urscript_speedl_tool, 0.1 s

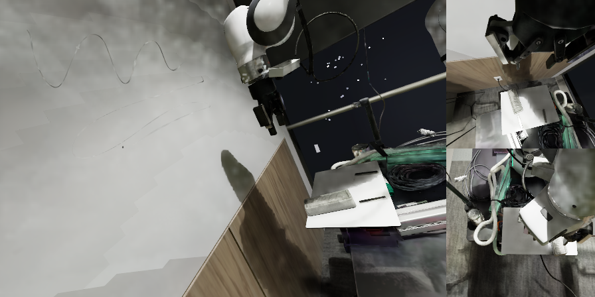R 136 125 578, -1 100 8, 67 -5 74, 73. Camera 437, -9 17 98, 89 45 0

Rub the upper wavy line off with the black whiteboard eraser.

speedl(in_tool([-0.032, -0.035, 0.099, 0.00, -0.41, -0.19]), a=5)
rq_move(43)
